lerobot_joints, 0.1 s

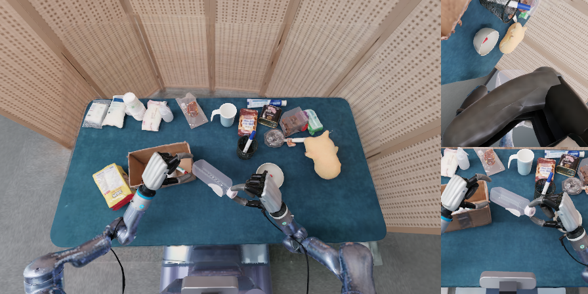R joints 26 -112 19 -53 -124 104 33, 301 -54 300, -14 99 -5, 40 10 91, 31, tips -12 98 115, -31 126 143, -34 76 91, -46 74 79, -60 76 58. L joints -25 -104 -25 -67 117 82 -19, 389 90 258, 17 -94 -28, 60 -13 79, 67, tips 5 84 128, 19 146 140, 25 79 87, 42 76 78, 55 78 64. Camera 224 -10 866, 36 0 -93, 3 -100 1
{"right_j1.pos": 26.1, "right_j2.pos": -111.6, "right_j3.pos": 19.0, "right_j4.pos": -53.1, "right_j5.pos": -123.9, "right_j6.pos": 104.1, "right_j7.pos": 33.3, "right_grip.pos": 30, "right_thumb_x.pos": -12.3, "right_thumb_y.pos": 97.9, "right_thumb_z.pos": 115.4, "right_index_x.pos": -31.3, "right_index_y.pos": 125.7, "right_index_z.pos": 142.9, "right_middle_x.pos": -33.7, "right_middle_y.pos": 75.9, "right_middle_z.pos": 90.7, "right_ring_x.pos": -45.6, "right_ring_y.pos": 74.4, "right_ring_z.pos": 79.3, "right_little_x.pos": -60.4, "right_little_y.pos": 75.8, "right_little_z.pos": 58.3, "left_j1.pos": -24.5, "left_j2.pos": -104.0, "left_j3.pos": -24.7, "left_j4.pos": -67.0, "left_j5.pos": 116.9, "left_j6.pos": 82.0, "left_j7.pos": -19.1, "left_grip.pos": 65, "left_thumb_x.pos": 5.0, "left_thumb_y.pos": 84.3, "left_thumb_z.pos": 127.7, "left_index_x.pos": 18.9, "left_index_y.pos": 145.9, "left_index_z.pos": 139.6, "left_middle_x.pos": 25.1, "left_middle_y.pos": 79.1, "left_middle_z.pos": 87.0, "left_ring_x.pos": 41.7, "left_ring_y.pos": 76.4, "left_ring_z.pos": 78.1, "left_little_x.pos": 55.2, "left_little_y.pos": 78.3, "left_little_z.pos": 63.8}

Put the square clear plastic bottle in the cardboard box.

{"right_j1.pos": 26.1, "right_j2.pos": -111.6, "right_j3.pos": 19.0, "right_j4.pos": -53.1, "right_j5.pos": -123.9, "right_j6.pos": 104.1, "right_j7.pos": 33.3, "right_grip.pos": 0, "right_thumb_x.pos": -12.3, "right_thumb_y.pos": 97.8, "right_thumb_z.pos": 115.4, "right_index_x.pos": -31.3, "right_index_y.pos": 125.5, "right_index_z.pos": 142.9, "right_middle_x.pos": -33.7, "right_middle_y.pos": 75.9, "right_middle_z.pos": 90.7, "right_ring_x.pos": -45.6, "right_ring_y.pos": 74.4, "right_ring_z.pos": 79.3, "right_little_x.pos": -60.3, "right_little_y.pos": 75.8, "right_little_z.pos": 58.3, "left_j1.pos": -24.2, "left_j2.pos": -106.1, "left_j3.pos": -24.2, "left_j4.pos": -71.7, "left_j5.pos": 116.7, "left_j6.pos": 79.5, "left_j7.pos": -13.8, "left_grip.pos": 71, "left_thumb_x.pos": 4.9, "left_thumb_y.pos": 84.7, "left_thumb_z.pos": 127.4, "left_index_x.pos": 19.0, "left_index_y.pos": 145.4, "left_index_z.pos": 139.6, "left_middle_x.pos": 25.1, "left_middle_y.pos": 79.1, "left_middle_z.pos": 87.0, "left_ring_x.pos": 41.7, "left_ring_y.pos": 76.4, "left_ring_z.pos": 78.1, "left_little_x.pos": 55.2, "left_little_y.pos": 78.3, "left_little_z.pos": 63.8}
